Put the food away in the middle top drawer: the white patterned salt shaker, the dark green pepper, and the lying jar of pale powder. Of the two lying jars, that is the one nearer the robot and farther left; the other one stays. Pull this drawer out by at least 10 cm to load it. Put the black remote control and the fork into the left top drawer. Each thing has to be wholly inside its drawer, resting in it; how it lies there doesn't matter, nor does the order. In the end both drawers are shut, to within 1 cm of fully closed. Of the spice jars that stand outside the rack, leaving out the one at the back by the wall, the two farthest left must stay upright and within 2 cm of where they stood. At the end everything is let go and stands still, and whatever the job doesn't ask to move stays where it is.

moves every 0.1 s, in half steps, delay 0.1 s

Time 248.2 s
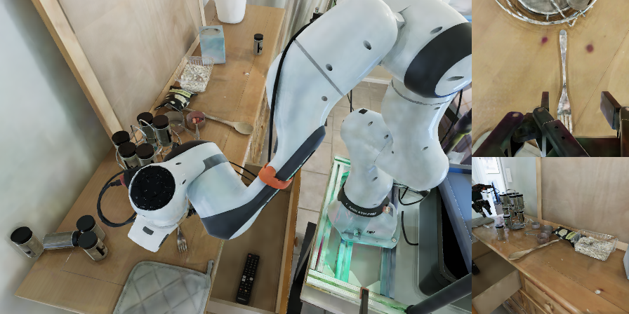C550 R462670347489593536595499531057e568551360

R504496500
R504496500
R504498500
R504498500
R504498500
R504498500
R504498500
R495518509500500502491
R486540518500500502491
R479558524502498502488
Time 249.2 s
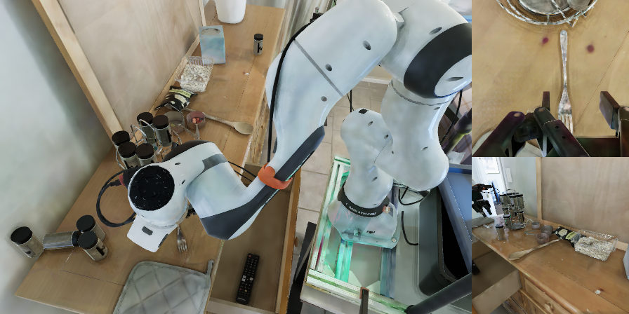C550 R462670348489593536595499530048e567552360

R471570525502498502495
R469572520502496502495
R472568517
R474560515
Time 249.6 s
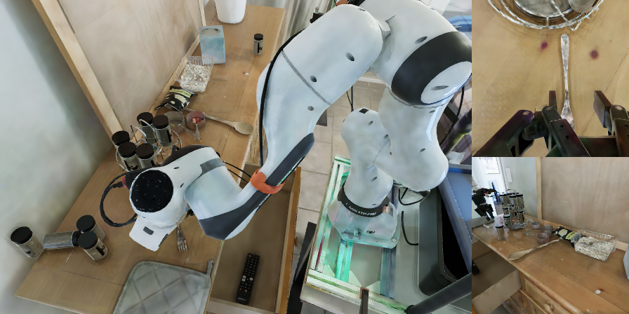C550 R461678352490592537595498530042e563554358

R476554515
R476550515
R478546515
R480538512
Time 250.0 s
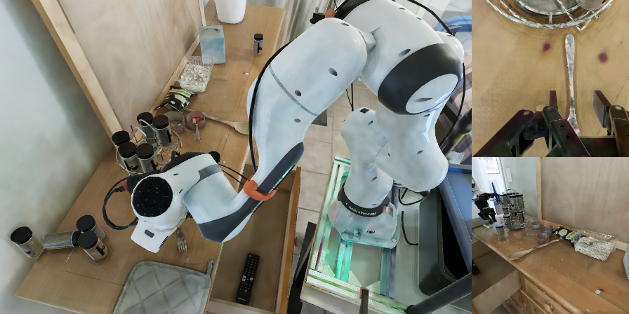C550 R459684354490592537595498530042e560556356

R487534510500498504495
R491530509500498504495
R493526509
R495526511498498504494
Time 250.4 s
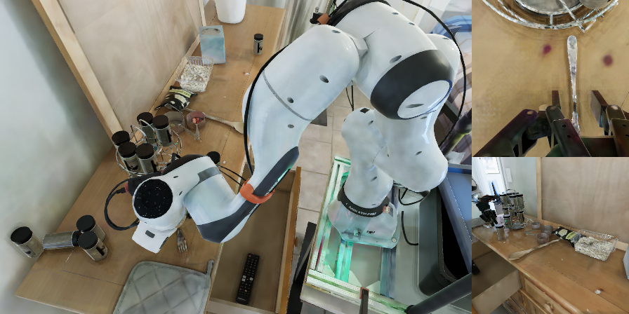C550 R459687355490592537595498530037e558557356

R499526512498498504494
R499526512
R497524510
R495520505
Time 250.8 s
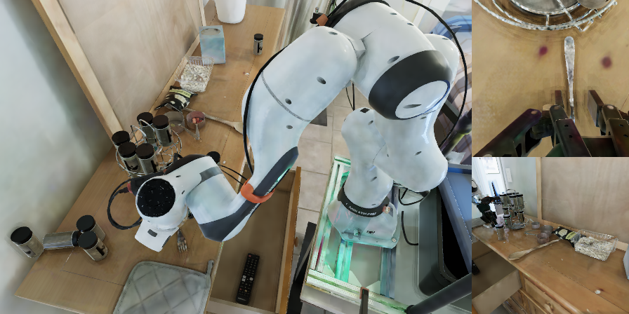C550 R460689356490593537595498530031e558557356

R492516503
R492514503
R490514503
R490514503
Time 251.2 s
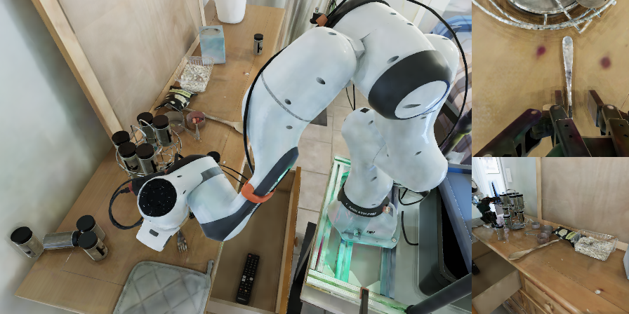C550 R460689356490593536595498530031e558557356

R494512503
R496508502
R498504500
hold
